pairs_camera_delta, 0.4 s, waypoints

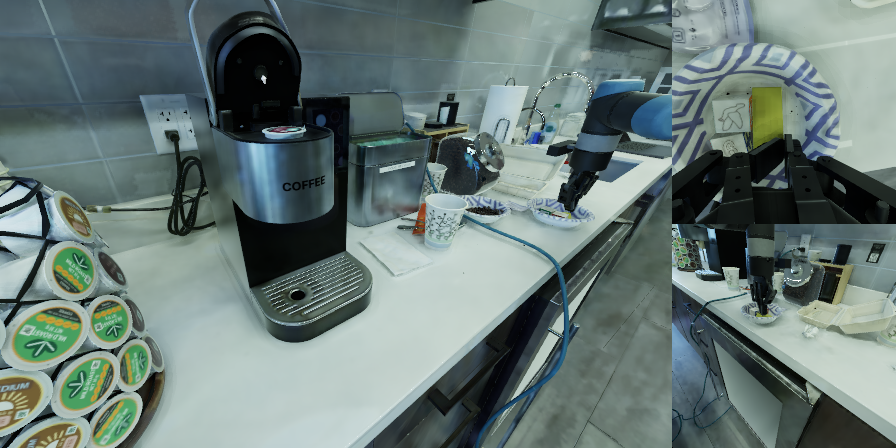R 646 -52 740, 7 86 50, 89 -28 35, 5. Camera 353, 0 -88 -48

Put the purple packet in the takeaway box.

position x=+1 y=-8 z=-2 rotation rx=+0.3 ry=-0.1 rz=+0.1 grip=-5
